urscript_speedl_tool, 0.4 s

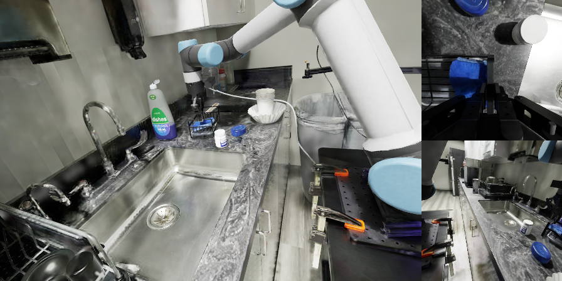R -91 313 845, 0 100 -1, -19 -1 -98, 11. Camera 574, -7 46 89, 99 15 0

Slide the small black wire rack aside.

speedl(in_tool([-0.001, 0.001, 0.011, 0.00, 0.00, 0.00]), a=5)
rq_move(254)
